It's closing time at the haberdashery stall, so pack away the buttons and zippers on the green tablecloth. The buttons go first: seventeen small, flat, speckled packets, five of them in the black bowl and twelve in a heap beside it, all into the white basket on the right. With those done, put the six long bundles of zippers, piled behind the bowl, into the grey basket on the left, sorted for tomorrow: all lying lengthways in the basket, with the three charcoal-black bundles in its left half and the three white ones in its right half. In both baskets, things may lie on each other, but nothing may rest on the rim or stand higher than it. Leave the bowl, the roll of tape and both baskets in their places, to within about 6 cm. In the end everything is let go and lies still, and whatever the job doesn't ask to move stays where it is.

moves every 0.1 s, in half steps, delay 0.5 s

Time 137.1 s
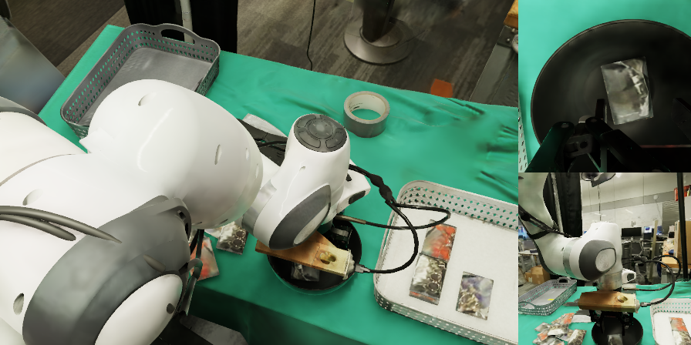C555 R521724360502600500404502527062e465579296

R517542512
R517534512
R515526512
R515522512
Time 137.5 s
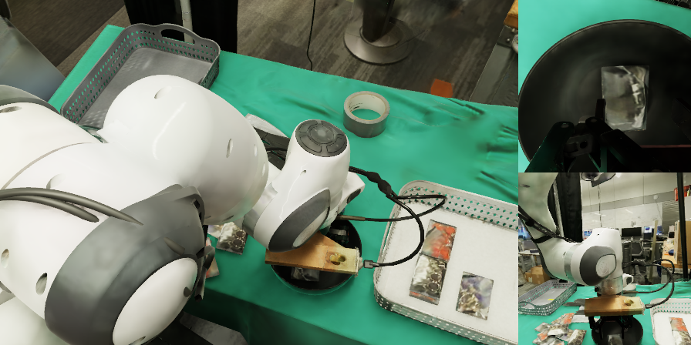C555 R520728359500600499401500514062e467580300

R513518513
R513516513
R513512513
R513510513
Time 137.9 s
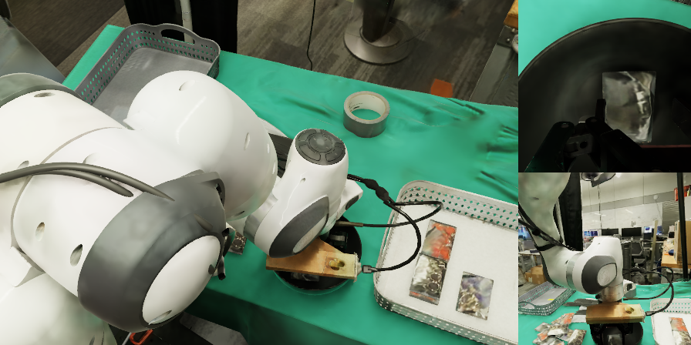C555 R521733359500600498401500513062e470581304

R511510513
R511510511
R509510509
R507508505
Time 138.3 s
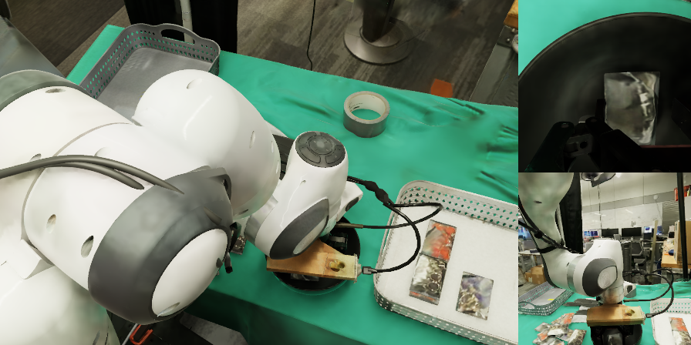C555 R521735359500600498401501513062e471582305

R504504504
R502500502502500500470
R500498500502500500470
R500496500500500500472
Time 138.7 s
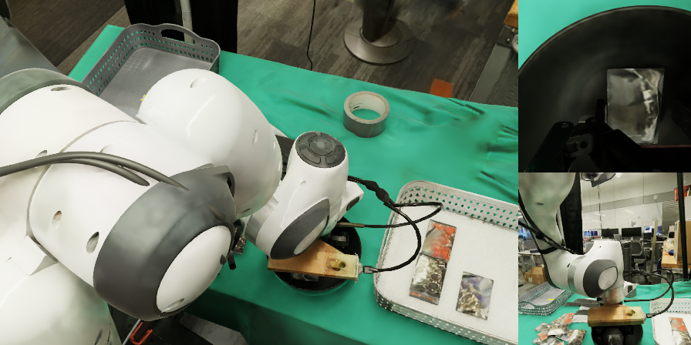C555 R522735360501600499401501513062e472582306

R498496498500500500481
R498498498500500500485
R498498498500500500485
R498498498500500500486
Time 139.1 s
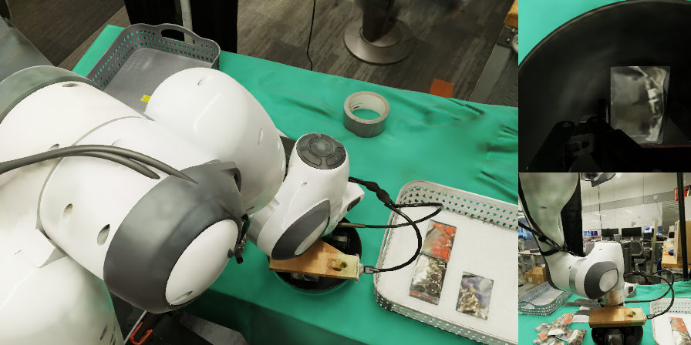C555 R523737361502600499401502513056e473583307

R498498498
R498498498
R498498498
R498498498
R498498498
R498498498
R498498498
R498498498
R498498498
R498498498
R498498496
R498498496
R500498496
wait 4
R500474500
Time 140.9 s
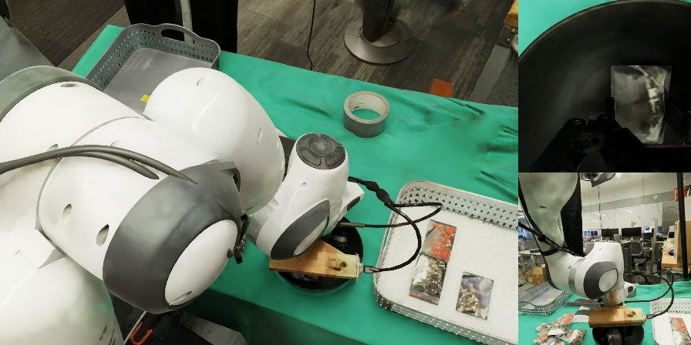C555 R522736361502600500401502513046e473583307

R500448500
R502406500
R506374499
R538348502500504498490
